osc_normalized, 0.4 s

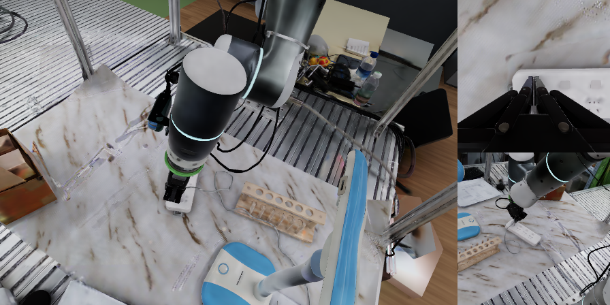R 608 -31 45, 9 -19 -98, -92 -39 -1, 0. Camera 850 205 692, -57 -22 -79, -49 86 12

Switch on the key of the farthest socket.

[0.109, 0.020, 0.263, 0.007, -0.032, 0.004, 1.00]
